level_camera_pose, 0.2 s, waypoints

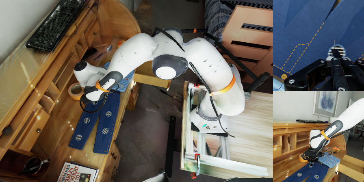R -273 933 510, 1 100 -2, -92 0 -40, 0. Camera 1109, 0 85 53, 100 0 0
R432733378501600498408500460000

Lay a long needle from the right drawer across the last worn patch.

R430736378501600500407501463000
